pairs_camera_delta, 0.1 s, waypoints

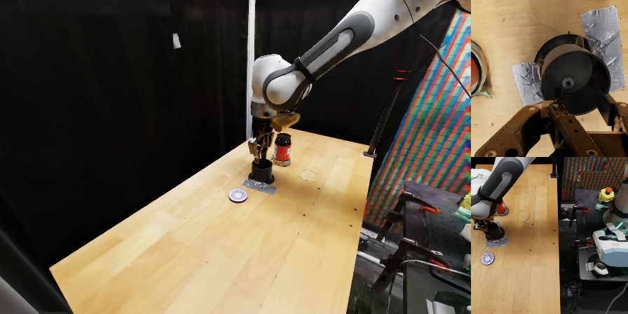R 96 4 733, 0 87 49, -64 38 -67, 41. Camera 460, 0 -87 -50

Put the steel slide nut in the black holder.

position x=+74 y=-2 z=-39 rotation rx=-9.4 ry=+10.0 rz=+3.1 grip=-1
